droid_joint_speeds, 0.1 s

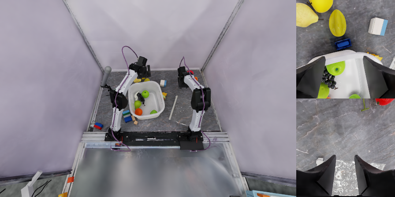R joints 8 116 94 -47 20 5, 443 -299 94, 39 -30 -87, -7 -95 29, 37. L joints -27 129 136 -59 -7 -27, 491 64 200, 58 -17 -80, -2 -98 19, 72. Camera -165 11 957, 49 3 -87, 1 -100 -3

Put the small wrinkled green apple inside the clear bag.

[0.22, 0.24, 0.28, -0.42, 0.15, 0.46, 0.58, -0.13, -0.12, -0.09, -0.22, -0.01, -0.25, 0.05]
